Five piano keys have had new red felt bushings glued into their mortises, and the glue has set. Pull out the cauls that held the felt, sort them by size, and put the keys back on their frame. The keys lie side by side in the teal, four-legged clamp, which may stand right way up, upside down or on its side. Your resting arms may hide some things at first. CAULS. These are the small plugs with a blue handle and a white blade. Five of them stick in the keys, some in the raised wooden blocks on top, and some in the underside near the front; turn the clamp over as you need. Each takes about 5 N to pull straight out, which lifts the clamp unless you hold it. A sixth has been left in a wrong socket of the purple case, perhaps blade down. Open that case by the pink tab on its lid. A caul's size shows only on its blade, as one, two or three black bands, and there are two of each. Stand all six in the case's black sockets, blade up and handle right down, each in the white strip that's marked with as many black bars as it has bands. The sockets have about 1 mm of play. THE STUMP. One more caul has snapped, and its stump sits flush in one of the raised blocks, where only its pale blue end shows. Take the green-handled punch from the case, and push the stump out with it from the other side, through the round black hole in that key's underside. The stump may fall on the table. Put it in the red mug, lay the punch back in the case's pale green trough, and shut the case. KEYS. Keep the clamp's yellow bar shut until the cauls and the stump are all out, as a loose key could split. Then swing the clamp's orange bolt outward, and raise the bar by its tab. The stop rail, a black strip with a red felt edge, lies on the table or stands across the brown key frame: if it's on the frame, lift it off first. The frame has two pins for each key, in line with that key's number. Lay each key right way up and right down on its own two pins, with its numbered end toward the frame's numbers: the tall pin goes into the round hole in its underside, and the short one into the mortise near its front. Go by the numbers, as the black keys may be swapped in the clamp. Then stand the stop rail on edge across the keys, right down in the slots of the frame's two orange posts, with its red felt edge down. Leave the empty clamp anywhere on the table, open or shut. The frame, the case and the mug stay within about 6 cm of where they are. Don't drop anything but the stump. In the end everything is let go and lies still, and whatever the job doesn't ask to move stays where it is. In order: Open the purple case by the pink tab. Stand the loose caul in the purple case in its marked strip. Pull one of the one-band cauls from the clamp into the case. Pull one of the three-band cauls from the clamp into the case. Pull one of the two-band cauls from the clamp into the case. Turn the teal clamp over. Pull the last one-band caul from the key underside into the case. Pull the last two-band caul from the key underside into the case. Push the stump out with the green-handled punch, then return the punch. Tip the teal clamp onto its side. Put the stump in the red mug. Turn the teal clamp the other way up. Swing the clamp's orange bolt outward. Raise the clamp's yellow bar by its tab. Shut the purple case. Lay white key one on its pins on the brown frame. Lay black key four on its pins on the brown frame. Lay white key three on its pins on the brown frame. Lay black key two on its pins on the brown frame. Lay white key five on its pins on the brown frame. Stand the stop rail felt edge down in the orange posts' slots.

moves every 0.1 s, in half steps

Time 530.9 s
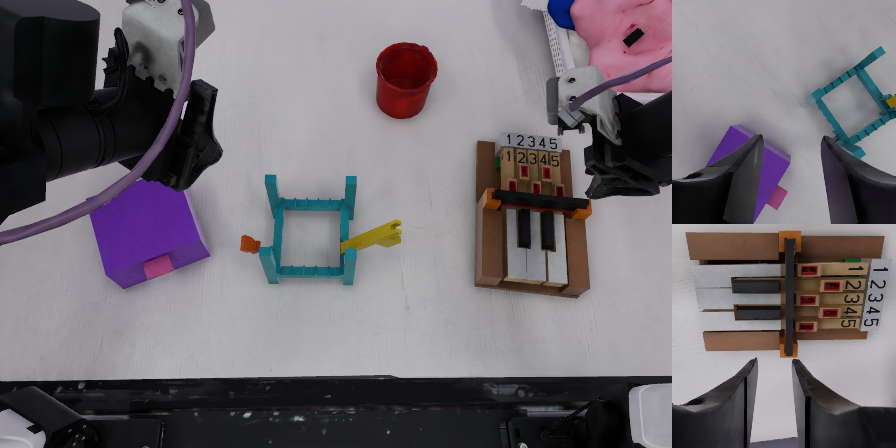C567 R571635326455589507513499599025 L464613328544564564582500443044

R489490496498496506500
R490492497
R494492500
R496496499
hold
